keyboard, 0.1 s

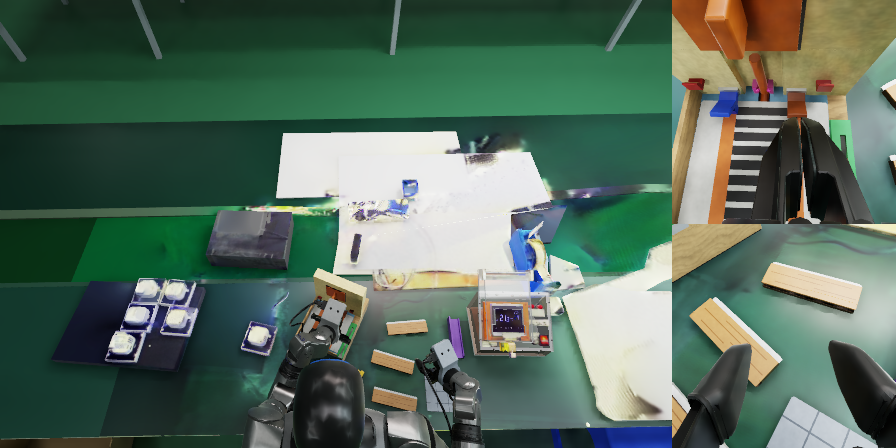R 236 1095 316, -43 60 67, 88 11 47, 51. L -1 1063 414, 31 67 67, 91 0 -41, 2. Camera 1178, -1 82 57, 100 1 0

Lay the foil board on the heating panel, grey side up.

R> d7 f5 s1 k3 e3 l1 z17
